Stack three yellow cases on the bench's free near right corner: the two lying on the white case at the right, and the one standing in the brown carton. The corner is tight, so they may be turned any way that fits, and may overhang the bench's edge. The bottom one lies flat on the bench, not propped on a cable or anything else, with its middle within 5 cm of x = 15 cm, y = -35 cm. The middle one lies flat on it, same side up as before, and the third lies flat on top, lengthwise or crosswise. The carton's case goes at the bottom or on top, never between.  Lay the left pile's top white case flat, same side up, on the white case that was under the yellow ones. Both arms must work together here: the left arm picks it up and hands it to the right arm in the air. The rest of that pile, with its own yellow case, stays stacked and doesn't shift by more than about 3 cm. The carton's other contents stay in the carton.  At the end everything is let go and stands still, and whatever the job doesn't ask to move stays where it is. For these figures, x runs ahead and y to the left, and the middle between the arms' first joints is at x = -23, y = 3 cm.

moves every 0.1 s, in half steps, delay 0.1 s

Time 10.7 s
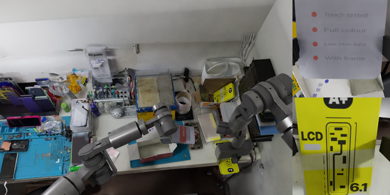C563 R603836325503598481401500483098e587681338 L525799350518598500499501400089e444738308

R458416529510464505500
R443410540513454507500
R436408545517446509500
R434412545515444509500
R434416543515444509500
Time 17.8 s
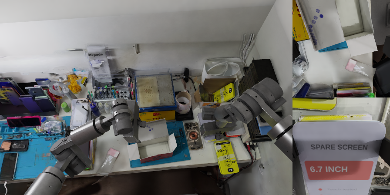C563 R586839361499600502402500481089e578687333 L488784347518598500499501400097e412749316

hold
hold
hold
R500500500500500500514
R500500500500500500508
R500500500500500500505
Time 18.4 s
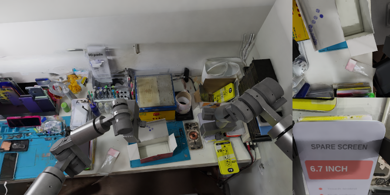C563 R586839361499600502402500481095e579687333 L488784347518598500499501400097e412749316

hold
hold
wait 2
R500490500
R500478500
R500458504500506500500
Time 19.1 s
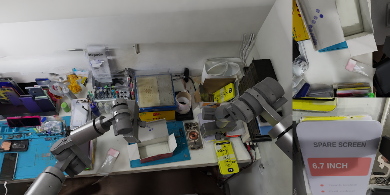C563 R587838360499600502402500481098e579685333 L488784347518598500499501400097e412749316

R500442506500512500500
R503438512500528500500
R505438518498544500500
R506440523498556500500
R508440527500564498500e503460488
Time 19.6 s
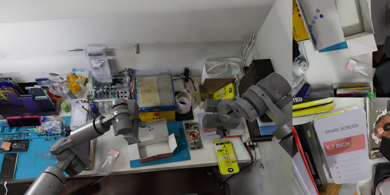C563 R587823363500600501400500509098e577674330 L488784347518598500499501400097e412749316

R511446535500564498500e505466492
R513450541500564498500
R518458558504564496500
R519464568506564494500
R521468570507564492500
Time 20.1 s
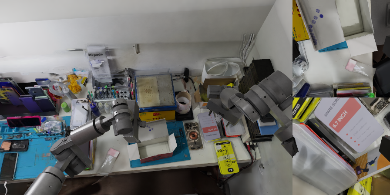C563 R591810374503600501426501567098e577669327 L488784347518598500499501400097e412749316

R520470572505562492500e511514513
R522470574505562492500e520516524
R524472574506562494500
R524480574504554494500
R524488574502546496500
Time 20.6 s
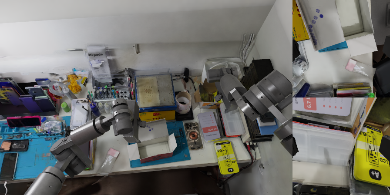C563 R597802394510599502477501597097e580675331 L488784347518598500499501400097e412749316

R526500572502534498500
R527506568500526498500
R520506548500520500500
R516504531500512500500
R507502515
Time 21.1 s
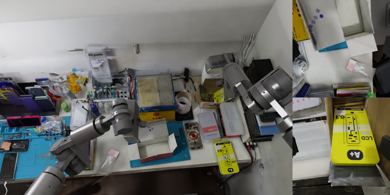C563 R602801410512599499505500600097e589687340 L488784347518598500499501400097e412749316

R504502504
hold
hold
R504504502
R508508507
R515516513
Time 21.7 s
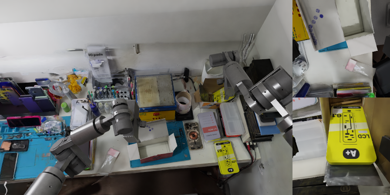C563 R603802412512599499506500600097e592690342 L488784347518598500499501400097e412749316

R523524518498502498500
R525526518
R525526516
R523522508
R520520502
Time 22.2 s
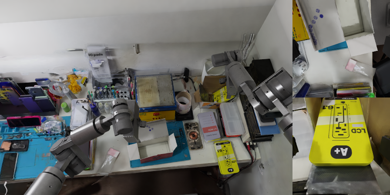C563 R608808416513599498507501600097e598698345 L488784347518598500499501400097e412749316

R514518499
R512516499
R510514499
R508514499
R506510498
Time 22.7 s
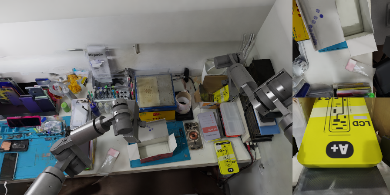C563 R612812416513599498507501600097e600700346 L488784347518598500499501400097e412749316

R504508498
R500504498500500500460
R500500498500500500460
R500500500500500500460
R500500500500498500460
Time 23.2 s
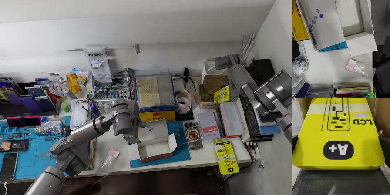C563 R613813415513599498507501600086e601701346 L488784347518598500499501400097e412749316

R500500500500500500460
hold
hold
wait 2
R498490500
R498480500
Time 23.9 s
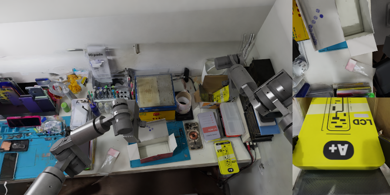C563 R613813415513599498507501600086e600700345 L488784347518598500499501400097e412749316

R496456502
R492438501
R486418501
R484406499
R481402490
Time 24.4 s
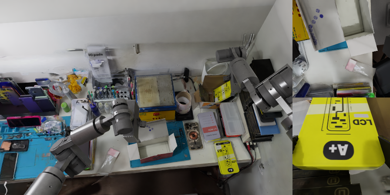C563 R611798415513599498507501600086e597689344 L488784347518598500499501400097e412749316

R477402482500500502490
R474432450498504506490
R472464420495508508490
R466488395495510512490
R463506383495512514490
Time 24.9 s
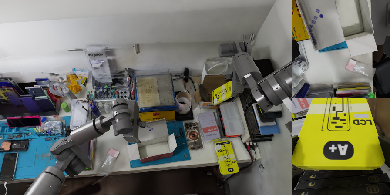C563 R605781401508600495512504599086e589668335 L488784347518598500499501400097e412749316

R453522386497514516490
R442534397501514518490
R435544403500516520490e498456478
R429552406502518520490e511462491
R430552414504520520490
